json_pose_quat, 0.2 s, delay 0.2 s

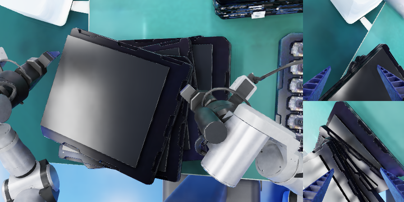R 316 -100 178, 27 27 -92, -66 -65 -38, 103. L 441 377 174, 53 4 -85, 52 -80 29, 103. Camera 309 -203 924, 2 31 -95, 1 -95 -31
{"right": {"position": [0.316, -0.100, 0.178], "rotation": [0.182, -0.905, 0.378, -0.073], "gripper": 0.103}, "left": {"position": [0.441, 0.377, 0.174], "rotation": [0.069, 0.911, 0.308, 0.267], "gripper": 0.103}}

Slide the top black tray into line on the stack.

{"right": {"position": [0.295, -0.083, 0.172], "rotation": [0.176, -0.846, 0.503, -0.010]}, "left": {"position": [0.423, 0.396, 0.169], "rotation": [0.069, 0.903, 0.387, 0.171]}}
